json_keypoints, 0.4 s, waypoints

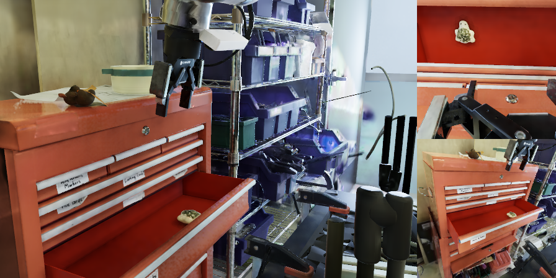R 582 46 300, 21 -2 -98, -13 99 -4, 83. Camera 109 651 418, 53 -82 -22, -84 -54 0
{"arm": {"points": [557.1, 48.4, 417.0, 588.9, -4.8, 302.0, 575.8, 97.7, 297.5]}}

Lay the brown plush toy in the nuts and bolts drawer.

{"arm": {"points": [584.9, 114.2, 510.5, 604.9, 62.2, 392.3, 594.2, 165.0, 390.4]}}
